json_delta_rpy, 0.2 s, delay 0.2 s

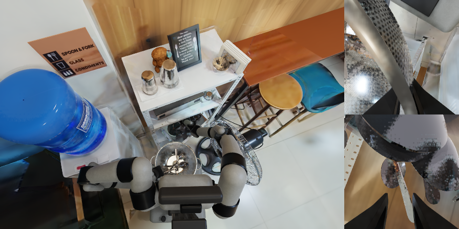R 526 -57 -518, 85 8 -52, -28 91 -32, 30. L 113 127 -536, 30 -27 -91, -37 85 -37, 12. Camera 36 56 680, 36 -2 -93, -3 -100 1

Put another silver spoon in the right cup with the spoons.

{"right": {"position": {"x": -0.6, "y": 0.1, "z": -0.2}, "grip": 0.38}, "left": {"grip": 0.00}}
